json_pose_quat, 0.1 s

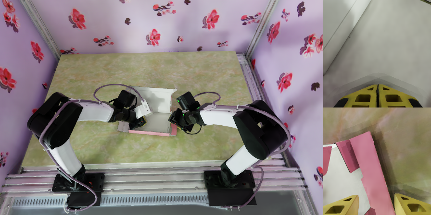R 260 -102 28, 29 39 -87, -37 -80 -48, 35. L 283 47 15, 22 -55 -81, -94 -35 -2, 0. Camera -181 -34 848, 54 0 -84, -2 -100 -1
{"right": {"position": [0.260, -0.102, 0.028], "rotation": [0.230, -0.943, 0.219, -0.102], "gripper": 0.035}, "left": {"position": [0.283, 0.047, 0.015], "rotation": [0.171, 0.780, -0.544, 0.259], "gripper": 0.000}}

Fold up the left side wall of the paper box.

{"right": {"position": [0.266, -0.084, 0.050], "rotation": [0.274, -0.934, 0.203, -0.104], "gripper": 0.021}, "left": {"position": [0.278, 0.054, 0.007], "rotation": [0.166, 0.786, -0.544, 0.242]}}
